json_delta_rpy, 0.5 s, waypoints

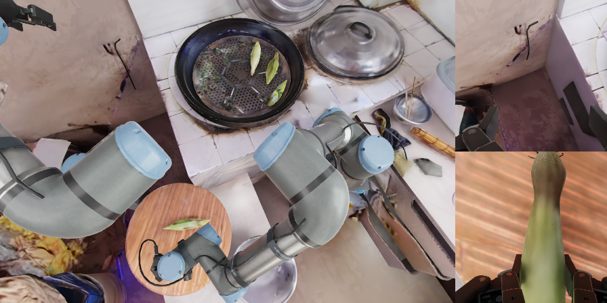R -288 185 208, 0 0 -100, 99 17 0, 41. L 373 525 748, 50 0 -87, -3 -100 -2, 88. Camera -230 20 1221, 36 -2 -93, -7 -100 0

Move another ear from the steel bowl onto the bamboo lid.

{"right": {"position": {"x": 23.5, "y": 25.2, "z": -2.0}, "rotation": {"roll": -0.7, "pitch": -0.3, "yaw": -1.5}, "grip": 0.00}}
